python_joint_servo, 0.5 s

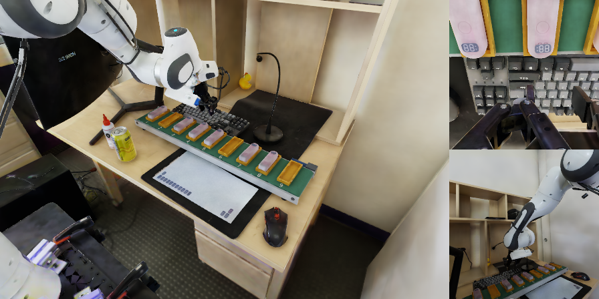R joints 15 40 -8 -98 4 159 8, 751 102 109, 34 0 -94, 4 100 2, 46. Camera 86 -468 632, 62 45 -64, 58 -81 -1
arm.servo_j([0.262, 0.699, -0.132, -1.717, 0.065, 2.767, 0.140])
arm.gripper.move(0.046)

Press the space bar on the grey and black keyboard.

arm.servo_j([0.392, 0.746, -0.199, -1.675, 0.025, 2.805, 0.267])
